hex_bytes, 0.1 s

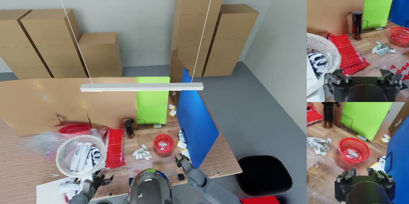R 183 1143 500, -21 64 74, 82 -29 49, 32. L -328 1152 382, 26 60 76, 95 -1 -31, 103. Camera 1296, 0 73 68, 100 0 0

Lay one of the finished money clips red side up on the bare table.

82E7D48198967BB757B2D800800800800800800000
